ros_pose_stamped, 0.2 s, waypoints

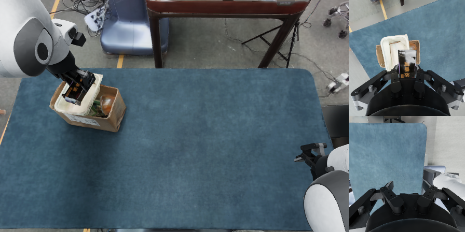R 313 -358 321, 1 -1 -100, -100 -3 -1, 85. L 595 280 294, -1 0 -100, -29 -96 0, 43. Camera 248 -31 867, 39 0 -92, 2 -100 0
right_pose: {position: {x: 0.3125, y: -0.3583, z: 0.3206}, orientation: {x: -0.718, y: 0.696, z: -0.007, w: 0.001}}
right_gripper: {position: 0.0849}
left_pose: {position: {x: 0.5951, y: 0.2797, z: 0.2940}, orientation: {x: 0.989, y: -0.147, z: -0.004, w: 0.002}}
left_gripper: {position: 0.0430}

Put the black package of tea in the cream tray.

right_pose: {position: {x: 0.3124, y: -0.3581, z: 0.3205}, orientation: {x: -0.718, y: 0.696, z: -0.007, w: 0.000}}
left_pose: {position: {x: 0.6010, y: 0.2867, z: 0.2853}, orientation: {x: 0.991, y: -0.135, z: 0.000, w: 0.001}}
left_gripper: {position: 0.0027}
